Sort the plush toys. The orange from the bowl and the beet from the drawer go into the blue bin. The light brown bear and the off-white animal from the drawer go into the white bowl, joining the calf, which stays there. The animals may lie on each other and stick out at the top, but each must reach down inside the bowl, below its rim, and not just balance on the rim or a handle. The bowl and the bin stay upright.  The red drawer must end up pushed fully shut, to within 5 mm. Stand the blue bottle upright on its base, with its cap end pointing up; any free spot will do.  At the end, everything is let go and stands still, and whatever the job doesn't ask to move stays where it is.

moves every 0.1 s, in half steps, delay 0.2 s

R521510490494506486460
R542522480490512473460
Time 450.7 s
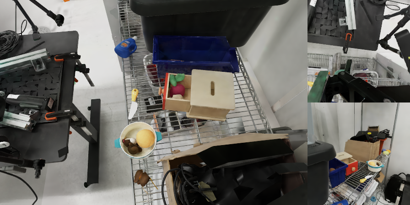C563 R402564392481598510473485595088e305491340

R563536467486516466460
R572544459484518465460
R570544454484518468467
R575544453487516470477
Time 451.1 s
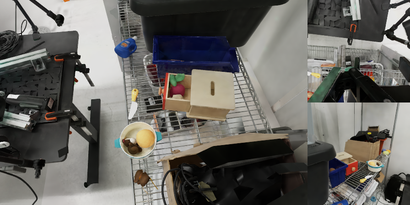C563 R410568390493600507476492597056e304491341

R578542453489514475487
R580544453490514476500
R585546454490514479500
R587550457490514482500
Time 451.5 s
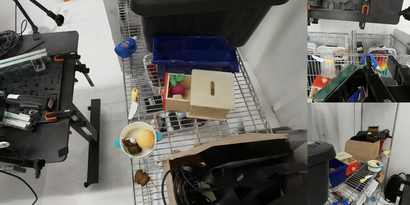C563 R421574384506600502482499598032e305490343

R587550460491512483500
R589552461493512484500
R587550463494510486500
R587550463494510489500
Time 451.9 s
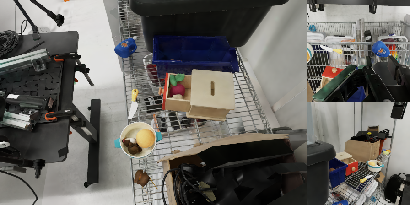C563 R433581379515599499487503599032e311489346

R587550463494510489500
R590548466494510489500
R595546467496510490500
R597544470497510492500
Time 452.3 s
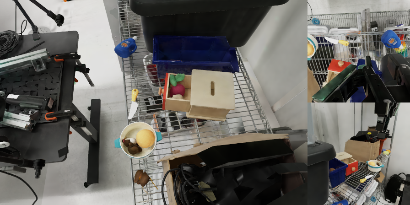C563 R444588373520598496491506599032e321487348

R600544470496510493500
R602544471496508493500
R603546473497508494500
R603546473500508494500
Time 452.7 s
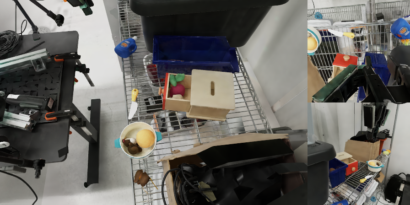C563 R456595368523597494495507600032e334486349

R603548473500508494500
R603548473500508494500
R605548471499508496500
R606548473500508497500
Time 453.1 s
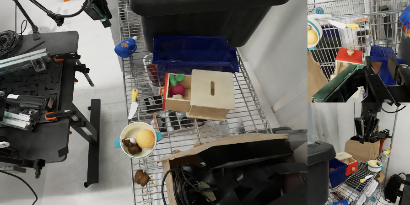C563 R468603364525597493497508600032e347488348

R607548471500508497500
R607548471500508497500
R607550471500508497500
R609550473501508499500
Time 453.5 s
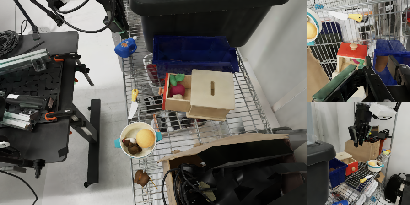C563 R480610360525596493500508600032e361492347

R607550474503508500500
R609550473501508501500
R609552473501508504500
R606554473500508506500
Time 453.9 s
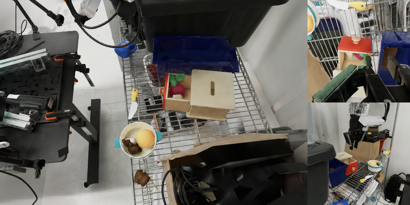C563 R493617357525597493503506600032e374499345

R605554474501508507500
R600552475503508511500
R592546478504506513500
R582540483506506514500
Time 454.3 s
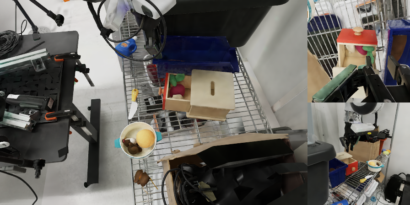C563 R505625353522597493507506600032e386508344

R572532487506504514500
R561526493506502511500
R547518496506500508500
R538514498507500513500
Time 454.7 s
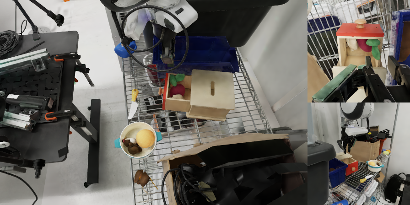C563 R514630351516599493510505599032e395517343

R531512500509500514500
R530508501510500516500
R530510501510500516500
R528512500510500516500
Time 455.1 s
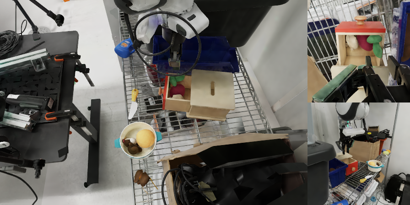C563 R517632350510599495511504599032e400524343

R530512498510500516500
R527510501510500513500
R524508501509500508500
R517504503506498506500
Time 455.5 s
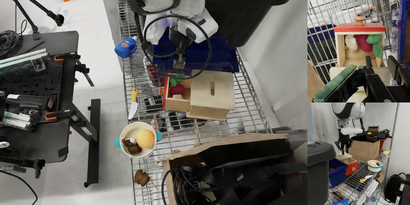C563 R519634349503600497512503599032e403530342

R513500504506498503500
R508498503506498503500
R506496503
R504498501
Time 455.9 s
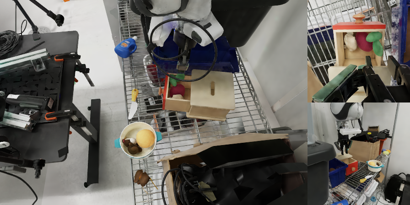C563 R521635350501600498512502599032e405534342

hold
hold
hold
hold
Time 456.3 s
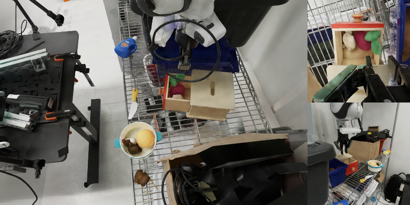C563 R522634350500600500512500599032e406535342

hold
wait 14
R501526507510500499500
R506556517520502497500
R507556516517502497500
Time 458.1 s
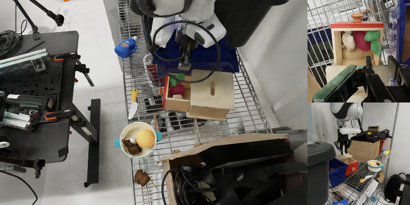C563 R522635350500600501512499599032e406536341

R509566508514500497500
R510564507510500496500
R510560507508498494500
R510556507507498496500
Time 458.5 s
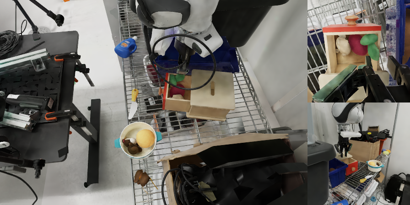C563 R521642351500600507513493599032e407539340

R509552506504498496500
R510550504
R511538503
R511526503
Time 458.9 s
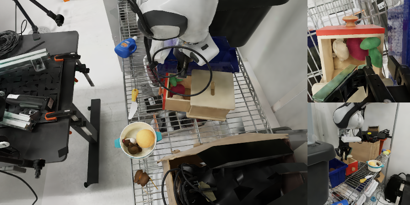C563 R521649352500600509512492599032e408542340

R513516501
R511508494499500496500
R511506486496500496500
R510506482
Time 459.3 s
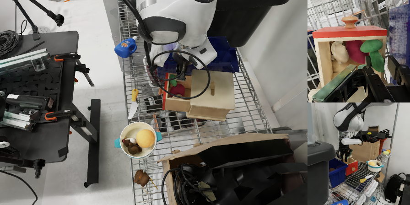C563 R521651352500600509512491599032e409543340

R508506475494500497500
R510504476494500497500
R508504475
R508502475
R507502476
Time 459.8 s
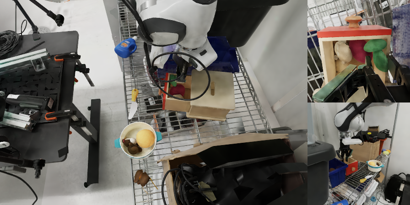C563 R521652350500600508513492599032e409543339

R507502479
R506502483
R506502486
R506502489
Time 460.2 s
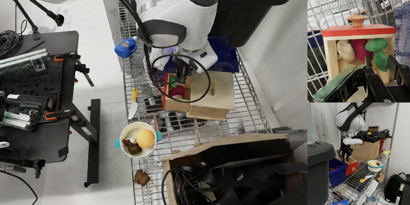C563 R521652348500600508514492599032e409543339

R506502489
R506502489
R506502489
R506502491
R504502496
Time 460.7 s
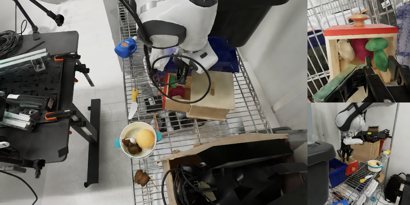C563 R522652347500600507513493599032e409543339

hold
hold
hold
hold
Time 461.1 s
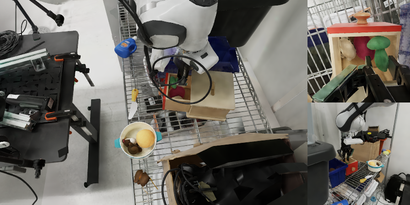C563 R522652346501600506512494599032e409543339

hold
hold
hold
hold
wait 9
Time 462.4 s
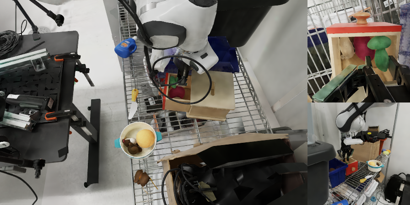C563 R522652347501600506512494599032e409544339

R500506500
R500512500
R501518501
R503522500
R503522500
R504522499
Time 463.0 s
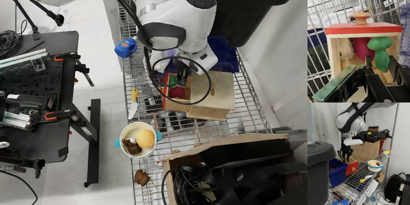C563 R522654347501600506512494599032e409544339

R504516499
R504508499
R504502499
hold
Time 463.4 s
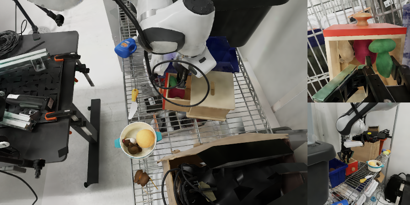C563 R522657347501600506513494599032e410546339

hold
hold
hold
hold
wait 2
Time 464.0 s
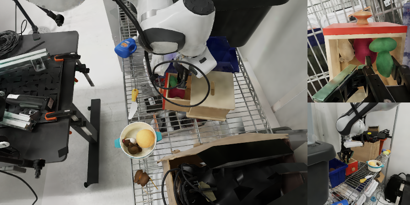C563 R522656347501600506513493599032e410546339

hold
hold
R497500500500498500468
R497500500500500500468
R497500500500500500471
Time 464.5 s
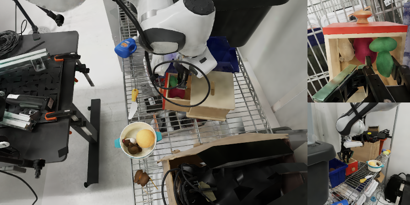C563 R522656347501600506512494599029e410547339

R499500499500500500481
R497502500501500501488
R494504500501500501495
R496502501
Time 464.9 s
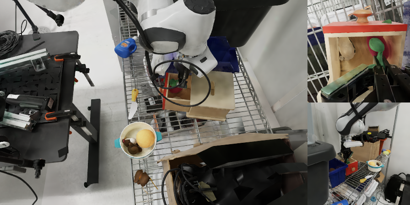C563 R523656347502600506512494599004e410547339

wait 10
R497458500
R500416500
R500376500
R500348500
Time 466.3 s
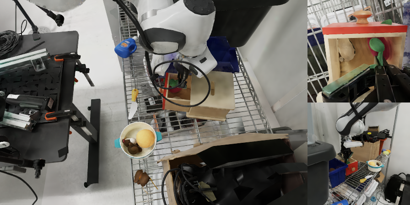C563 R523655347501600506512494599003e409545339

R499348501500490494498
R499362504500482492498
R494402509499468487498
R487436510497460483498
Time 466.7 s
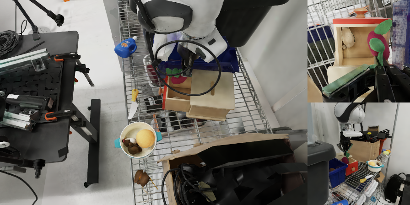C563 R525634346504600506509494599003e406537339

R489460511496454482498
R493468510494452477498
R497468511493450476498
R499464513491450475498
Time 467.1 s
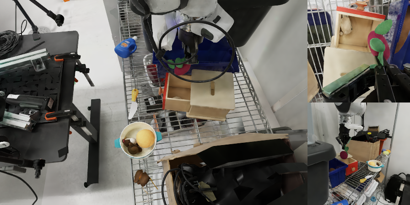C563 R525626349510599508487494599003e403529339

R500462517491450475498
R503462520491450475498
R506466523491448475497
R509470525490448473497
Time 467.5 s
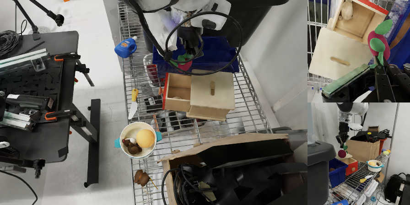C563 R527623353519598510462498593003e400525337

R511476525490448473498
R513480527491448475498
R516486530491448475497
R519488530493448473497
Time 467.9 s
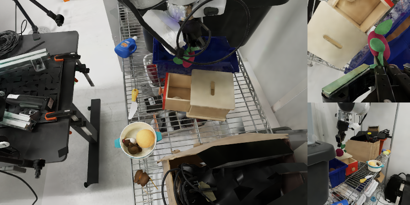C563 R529620358527595513440506580003e399523336

R523496531493448473497
R527502532494448475497
R530510532496448473497
R534516534496448473497
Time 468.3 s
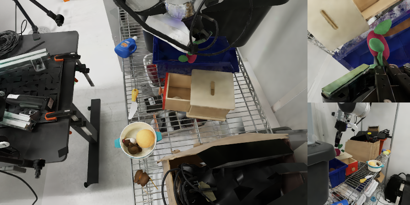C563 R531620363532593519422515561003e399523334

R537520531497450472497
R537520531497450472497
R540518528498450473498
R544516527498448473498
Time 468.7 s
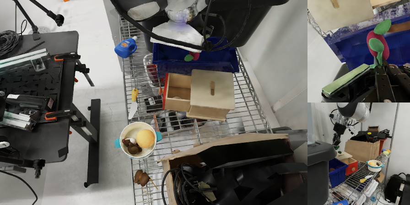C563 R533624368535590526411524538003e400527330

R552532527500454475498
R558550527500458475498
R561570527501474482498
R561582527501486484498
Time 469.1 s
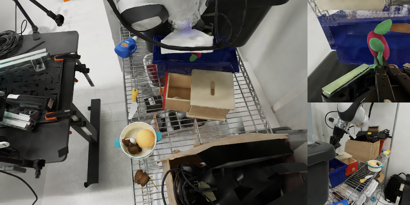C563 R534629373535587535406532514003e403535327

R561584524501496487498
R557562520500500489498
R552552512500502489498
R548542505499502490498
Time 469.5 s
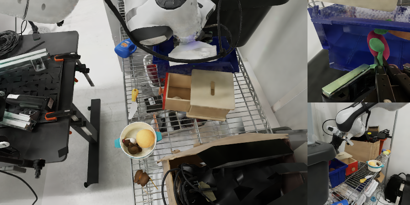C563 R538642377534586539406533508003e408546327

R545538500496502490498
R541530496496502490498
R538526496496502490498
R535522496496502490497
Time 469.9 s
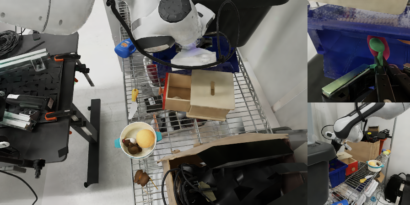C563 R540649379534585539406534508003e410553329

R534518494496502490497
R531516494496502490497
R531516494497504492497
R531516494497504492497
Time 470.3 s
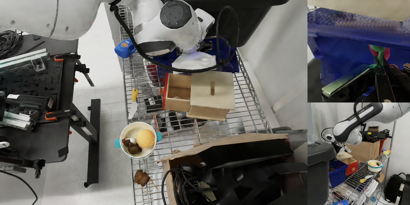C563 R541653379534585540406534508003e411557330

R531514494494504492497
R528508494494502492497
R528502494494502492497
R528498494496502490497
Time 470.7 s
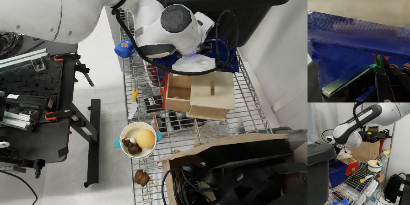C563 R541656379534585539406534508003e411559331

R527496493496502490497
R525496491496502493497
R520498494497502494497
R514500497
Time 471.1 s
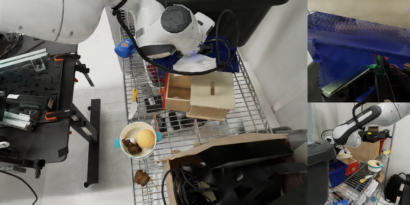C563 R543655379536585539407536508004e411560332

R508500500
hold
hold
hold
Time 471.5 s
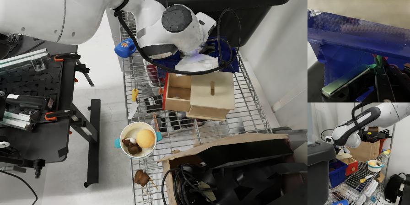C563 R545656378538584538408538508003e412562333

hold
hold
hold
hold
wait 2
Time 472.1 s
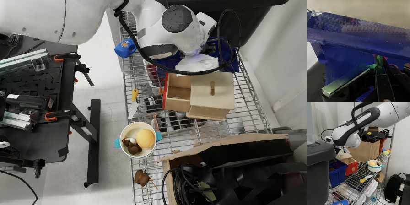C563 R545655378538584538408538508003e412562333

hold
hold
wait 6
R496500499500500500540
R496500499500500500540
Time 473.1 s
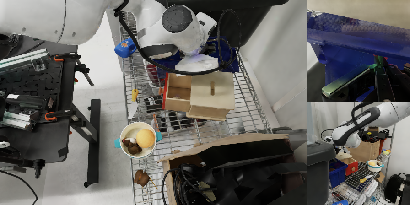C563 R545655378538584538408538509003e412562333

R496500499500500500540
R496500499500500500540
R496500499500500500540
R497498500500500500534
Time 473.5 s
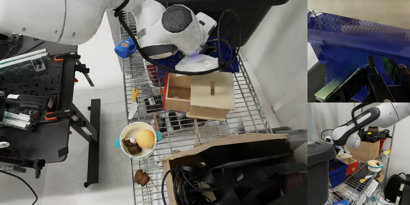C563 R545656378538584538408538509034e412562333

R499498499500500500525
R499498499500500500515
R499498499500500500506
hold
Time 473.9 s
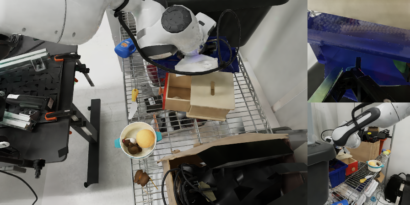C563 R545656378538584538408538509069e412562333

hold
hold
hold
hold
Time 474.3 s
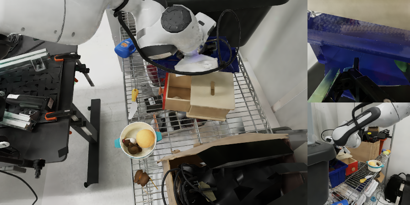C563 R544656378538584538408538509068e411560332

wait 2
R493456496
R484410490
R472372480
R459350473500502503500
R448380465501514510500
R440418461504528516500
